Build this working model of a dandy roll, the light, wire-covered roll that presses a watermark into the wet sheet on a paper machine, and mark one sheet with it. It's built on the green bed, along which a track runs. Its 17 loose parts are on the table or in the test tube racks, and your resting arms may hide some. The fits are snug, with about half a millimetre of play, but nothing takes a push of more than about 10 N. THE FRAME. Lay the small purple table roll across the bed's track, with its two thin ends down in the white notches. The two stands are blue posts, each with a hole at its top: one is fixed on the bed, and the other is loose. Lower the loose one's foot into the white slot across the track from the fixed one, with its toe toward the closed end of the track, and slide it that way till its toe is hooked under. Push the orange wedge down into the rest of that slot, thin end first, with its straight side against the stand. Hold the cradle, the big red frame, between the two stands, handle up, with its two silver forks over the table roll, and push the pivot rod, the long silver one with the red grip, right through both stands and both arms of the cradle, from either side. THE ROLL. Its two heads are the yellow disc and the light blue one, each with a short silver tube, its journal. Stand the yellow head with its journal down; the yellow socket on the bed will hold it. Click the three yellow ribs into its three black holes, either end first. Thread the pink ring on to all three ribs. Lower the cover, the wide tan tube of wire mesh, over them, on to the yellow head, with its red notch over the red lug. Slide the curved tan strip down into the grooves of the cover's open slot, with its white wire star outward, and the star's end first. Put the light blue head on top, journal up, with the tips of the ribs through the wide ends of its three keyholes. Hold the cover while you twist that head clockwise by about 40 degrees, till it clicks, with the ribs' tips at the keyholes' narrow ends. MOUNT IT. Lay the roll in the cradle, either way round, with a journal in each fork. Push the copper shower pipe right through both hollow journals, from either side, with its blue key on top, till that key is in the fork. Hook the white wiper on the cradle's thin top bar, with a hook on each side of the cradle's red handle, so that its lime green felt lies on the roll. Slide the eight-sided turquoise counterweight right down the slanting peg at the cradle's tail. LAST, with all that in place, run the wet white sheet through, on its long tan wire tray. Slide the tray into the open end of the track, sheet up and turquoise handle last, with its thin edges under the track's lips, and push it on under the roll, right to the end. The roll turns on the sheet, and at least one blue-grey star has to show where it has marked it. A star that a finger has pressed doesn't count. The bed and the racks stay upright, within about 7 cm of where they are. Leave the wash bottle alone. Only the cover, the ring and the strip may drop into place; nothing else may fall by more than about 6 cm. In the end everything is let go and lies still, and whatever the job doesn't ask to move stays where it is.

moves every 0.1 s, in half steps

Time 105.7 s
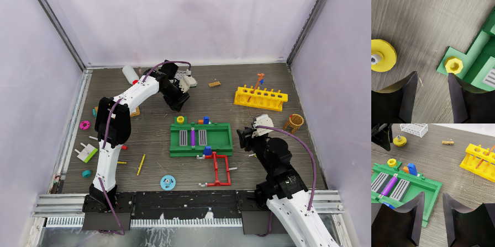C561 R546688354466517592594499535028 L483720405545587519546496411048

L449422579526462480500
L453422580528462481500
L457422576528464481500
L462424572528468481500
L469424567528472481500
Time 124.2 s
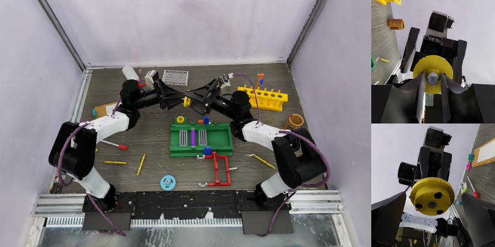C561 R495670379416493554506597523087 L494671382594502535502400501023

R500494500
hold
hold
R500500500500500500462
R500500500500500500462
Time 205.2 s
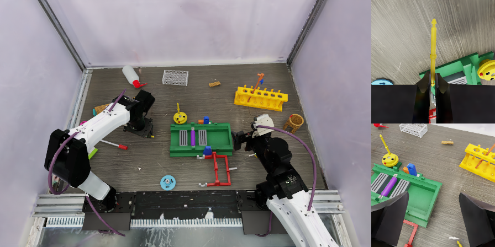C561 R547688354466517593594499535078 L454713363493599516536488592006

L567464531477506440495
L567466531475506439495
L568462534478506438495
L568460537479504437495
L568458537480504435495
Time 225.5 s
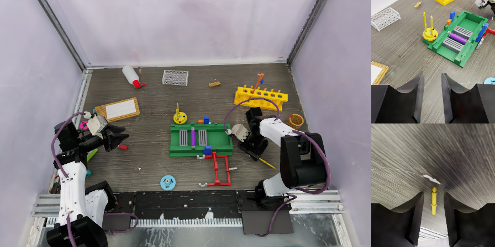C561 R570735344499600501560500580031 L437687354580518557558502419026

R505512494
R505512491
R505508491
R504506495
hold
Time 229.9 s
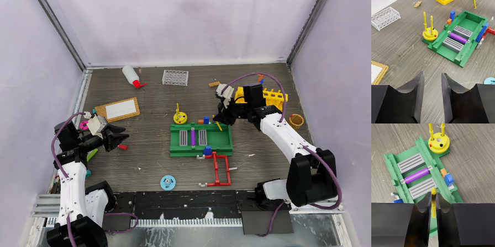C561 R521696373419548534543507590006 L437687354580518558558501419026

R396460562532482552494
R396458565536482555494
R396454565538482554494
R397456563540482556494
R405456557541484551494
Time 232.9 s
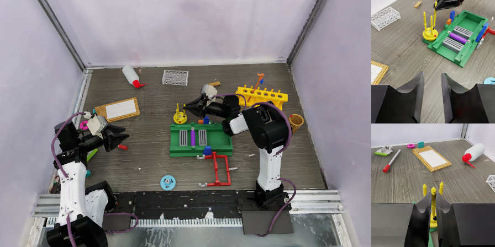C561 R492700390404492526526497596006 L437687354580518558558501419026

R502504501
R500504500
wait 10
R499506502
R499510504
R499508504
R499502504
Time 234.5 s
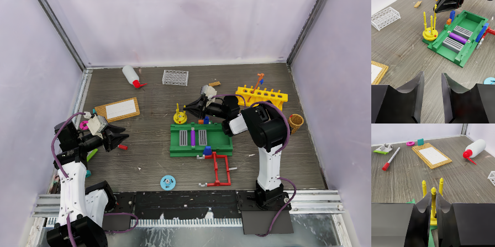C561 R492703390404493526527499596006 L437687354580518558558501419026

R499492504
R499492504
R499492504
R499492504
R500492503
R499494502
R500496500
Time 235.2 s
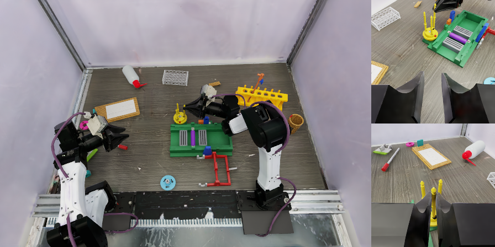C561 R491702390404493526527498596006 L437687354580518558558501419026

R500496500
hold
R500496500
hold
R500496500
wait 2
R500504500
R500510500498500499494
R500516500
R500522500495500496494
R500522500
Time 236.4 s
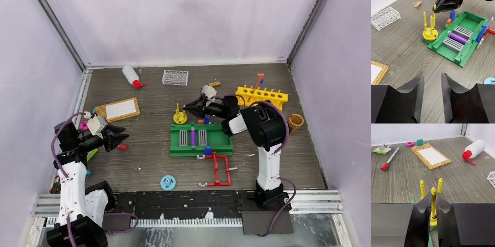C561 R491703390404493526527498596006 L437687354580518558558501419026

R500516500
R500512500
R500510500
R500508500
R500508500
R500508500
R500508500
R500506500
R500506500
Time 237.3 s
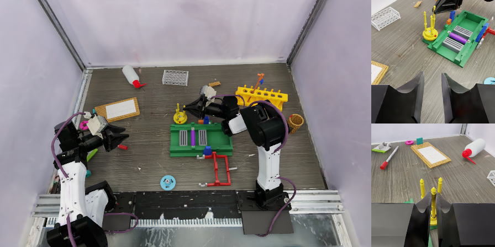C561 R491704391404494526527498596006 L437687354580518558558501419026

R501506498
R501506498
R501506498
R501506498
R501506498
R501504498
R501504498
R501504498
R501504498
R501504498
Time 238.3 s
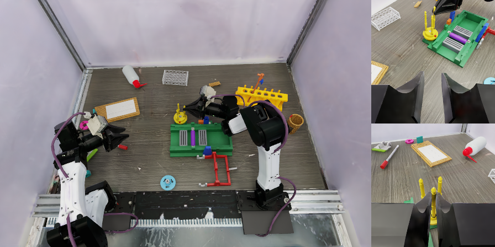C561 R491705391404495527527499596006 L437687354580518558558501419026

hold
R500494500
R500494500
R500494500
R501494498
R500494500
R500494500
R500494500
R500500497
R501506496500502500494
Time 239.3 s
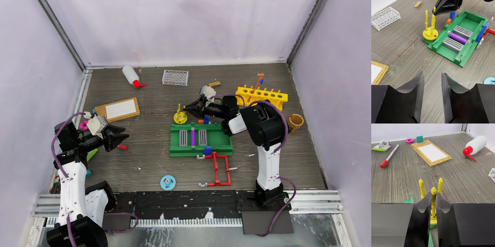C561 R491705391404495527527499596006 L437687354580518558558501419026

R501512496497500500494
R502520494494500498494
R502524494491500498494
R501524493490500497494
R502528491488500496494
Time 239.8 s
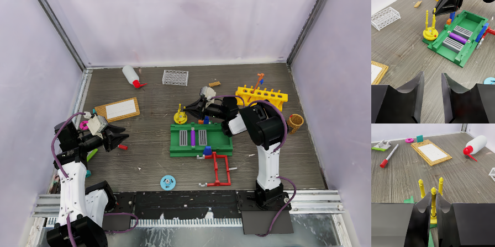C561 R491706390404495527527499596006 L437687354580518558558501419026

R503532490487500494494
R503536490487500494494
R503542487484500495494
R503546487481500492494
R503550487481500492494
R504556485476500491494
R504562483475500490494
R504564483475498490494
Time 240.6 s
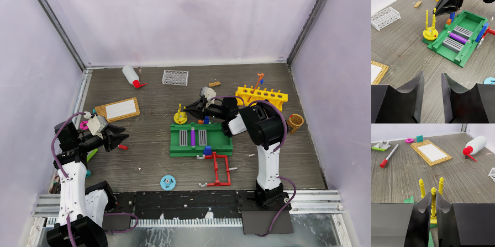C561 R492706390404494527527498596006 L437687354580518558558501419026

R505570481470498489494
R505576481469498488494
R505576481469500488494
R506574479469498488494
R505578478466498488494
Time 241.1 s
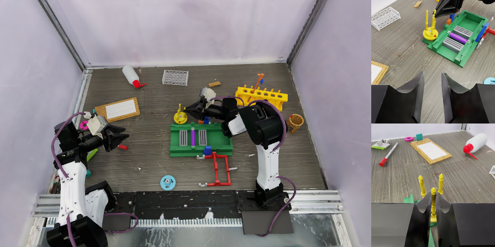C561 R492707390404495527527499596006 L437687354580518558558501419026

R506582477464498487494
R507588475463498485494
R506592474461498484494
R507596472460498483494
R507602472457498483494
R508606471457498483494
R508608471455498482494
R508614468453498482494
R500500500500500500494
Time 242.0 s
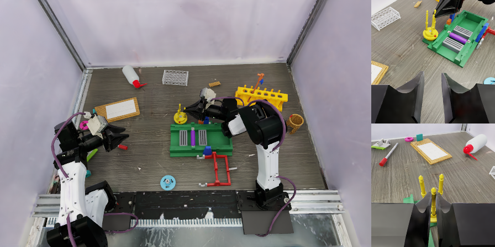C561 R492707390404495527527498596006 L437687354580518558558501419026

hold
R500504500
R500508500
R501508498496500499522
R501508498496500499522
R501508498496500499520
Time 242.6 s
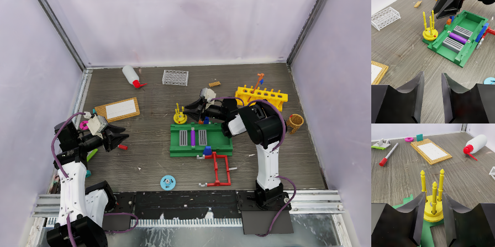C561 R492707390404494527527498596026 L437687354580518558558501419026

R501506498
R500506500
R500506500
R500506500
R500504500
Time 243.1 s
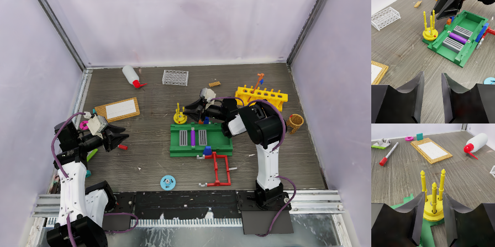C561 R492708390404495527527499596027 L437687354580518558558501419026

hold
hold
hold
hold
R521494494494502501500 L481508508497484500537
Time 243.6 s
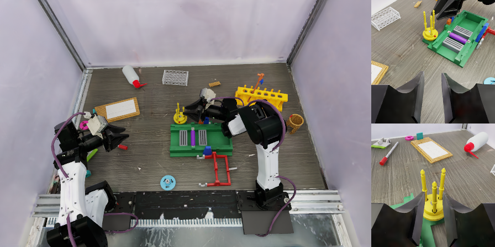C561 R492708390404496527527500596027 L437687354580518558558501419031

R540490489487502503500 L462518518493468499537
R564482478485508503500 L447526524492456501527
R581462473489512504500 L439526531492450501500
R565450473497510503500 L449516528495460503500
R559444468503514500500 L449516528495460503500
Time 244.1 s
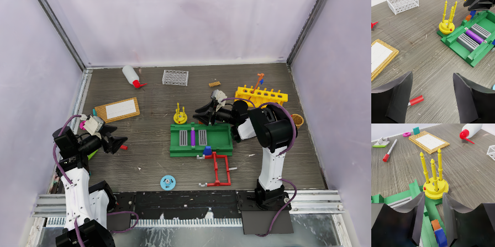C561 R504708386406499534534510594027 L430692357566522572574496433063

R559450463503520497500 L449516528495460503500
R562458458501524496500 L450516527495460503500
R567454462503532493500 L443518529495456503500
R574458470505540491500 L438518532496452505500
R561470475503534490500 L443514529496458505500
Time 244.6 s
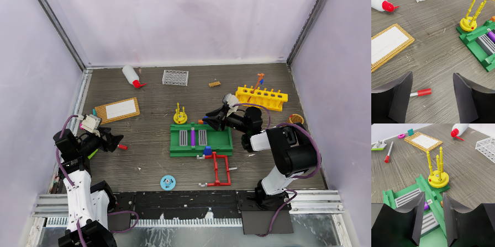C561 R514701376412502547547510588027 L423697360549528583587492452063

R564474472502538488500 L439514531496454505500
R568480470499542486500 L434512534498450506500
R557494474494536488500 L443510529499458504500
R562488471496540486500 L440516529498454506500
R570494471491544485500 L436516531498452506500
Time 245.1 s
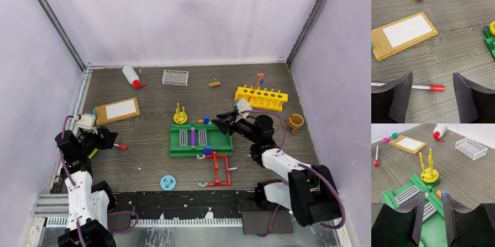C561 R524693370423504563564507577027 L414702363527533590596491475063

R559510475490538487500 L449510528499462504500
R564502469490540487500 L439512531498456506500
R568510467486544486500 L434510534499452507500
R577514456481550482500 L426514538499444507500
R583498449487554481500 L419518540498440506500
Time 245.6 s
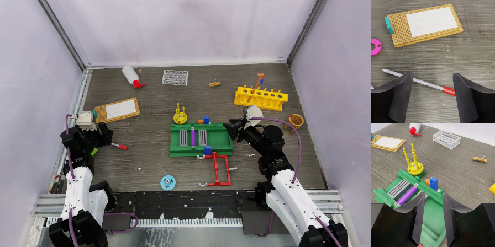C561 R535689362441508580581504559027 L405709367504542591600491500063

R583498449485554480500 L413516540499436507500
R585496453482556481500 L409512542501436508500
R568502470485544483500 L409506545502436510500
R549504483490532487500 L407500548504434511500
R534504496495520491500 L403494556507434513500
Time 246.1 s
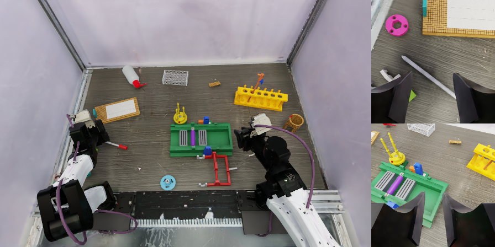C561 R544690354462519590592501539027 L393721370475555580594495533063

R523492500499512494500 L404482561511438514500
R512478502506506499500 L420468554517450514500
R507470503508504499500 L431466550518458512500
R505468504510502500500 L441464547518464512500
R503472503509502502500 L447470547517468511500
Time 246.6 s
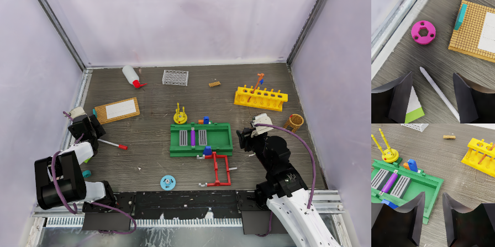C561 R546689354465521591594500535027 L382725375454556569583501555063

R500484503 L452474543514472511500
R499492502 L463470537515478510500
R499494502 L467468535515482510500
R499494502 L469468534515486510500
R499494502 L472470534515488510500
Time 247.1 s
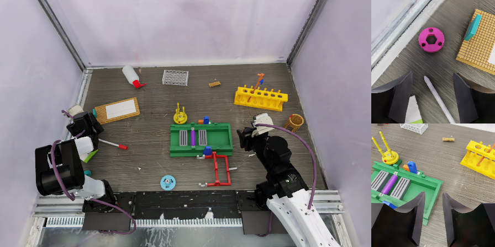C561 R546689354466520592594500535027 L378727378447556564578502562063

R499496502 L472474534514488509500
L469472534514488509500
L469470534514488509500
L473468530517490508500
L477466525517490508500
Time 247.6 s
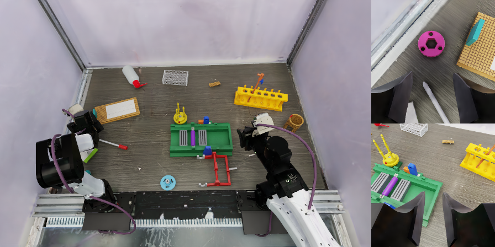C561 R546688355466518592594500535027 L377728380446556563577503564063

L480466522515492507500
R498504499 L481468520514492509500
L482470519512492507500
L481470518512492507500
L483472517511492506500
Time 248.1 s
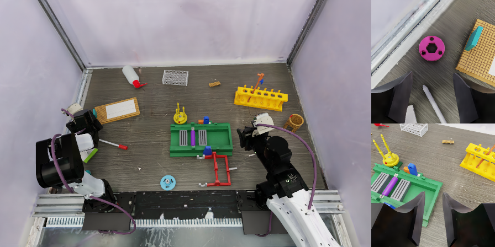C561 R546688355466518592594500535027 L376727381444553564576502565063

L487478516509496505500
L492488509505496504500
hold
hold
hold
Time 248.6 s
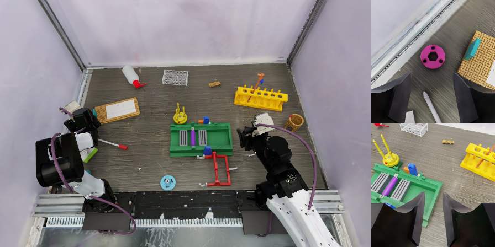C561 R546688355466518592594500535027 L374724383441549564574502567063

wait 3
L497500497498512499500
L493498497498524499500
L491500498498532499500
L492500501499538502500
L506498505500534503500
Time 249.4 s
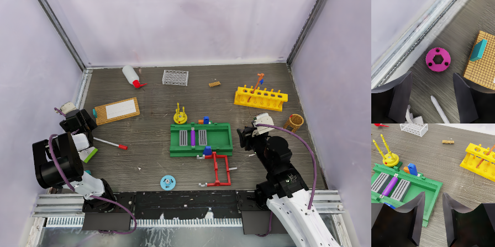C561 R546688355466518592594500535027 L370724382447551568579501562063

L515498504500528503500
L519500502499520502500
L517504498499514502500
L514504496500510500500
L512504494500510500500
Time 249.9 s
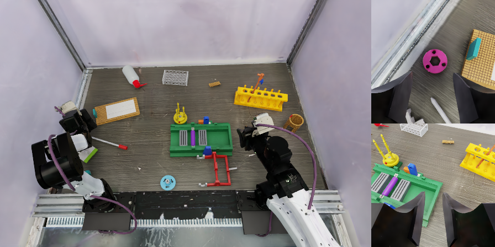C561 R546688355466518592594500535027 L371724383451550572583501556063

L509502495500508500500
L505500497
L501494498
L500492500
L498494499
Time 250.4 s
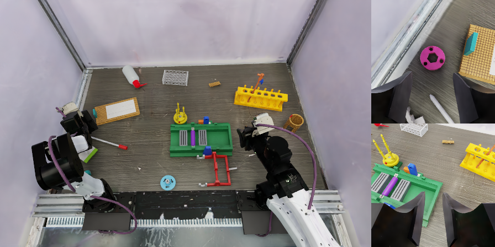C561 R546688355466518592594500535027 L373725383454550573585501553063

hold
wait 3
L494512508
L487522516
L483532525
L482540529
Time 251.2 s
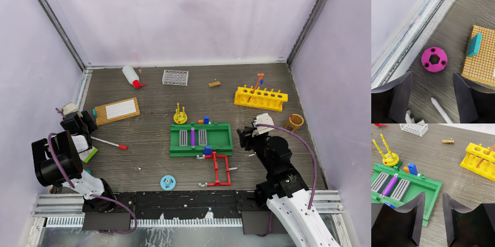C561 R546688355466518592594500535027 L371728383453551572584501554063

L485524529
L481508536
L481500539505502504500
L483506537
L487508528
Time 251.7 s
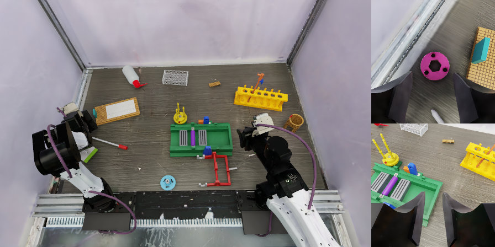C561 R546688355466519592594500535027 L369731386453551572584501554063

L488510524
L488508524
L486510527
L487514528
L490512525
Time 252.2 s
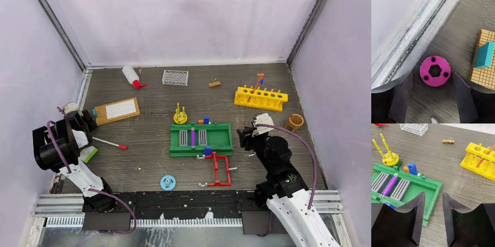C561 R546688355466519592594500535027 L368733388453551572584502553063

L491506521
L493502518
L495500516
L495500516
L493502515
